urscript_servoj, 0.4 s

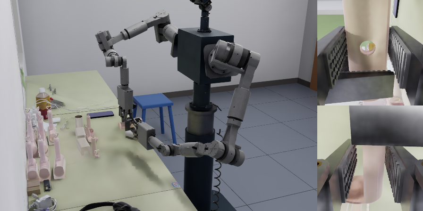R joints -15 92 27 -76 69 94 -105, 387 -20 135, 0 -2 -100, -17 99 -2, 26. L joints 65 79 -21 -85 -23 -24 83, 356 -20 139, 18 -98 -1, 0 1 -100, 35. Torso joints 102. Base. Camera 772 1596 846, -30 -89 -34, -95 32 0
servoj([-0.2684, 1.6134, 0.4750, -1.3315, 1.1971, 1.6443, -1.8374]) # right
rq_move(173) # right
servoj([1.1363, 1.3813, -0.3677, -1.4795, -0.4025, -0.4103, 1.4416]) # left
rq_move(144) # left
set_torso([0.102])
set_base([0.000, 0.000, 0.0000])

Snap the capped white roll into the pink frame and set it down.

servoj([-0.2558, 1.6072, 0.4857, -1.3401, 1.2119, 1.6609, -1.8305]) # right
rq_move(167) # right
servoj([1.1364, 1.3816, -0.3720, -1.4812, -0.4019, -0.4156, 1.4442]) # left
rq_move(177) # left
set_base([0.000, 0.000, 0.0006])
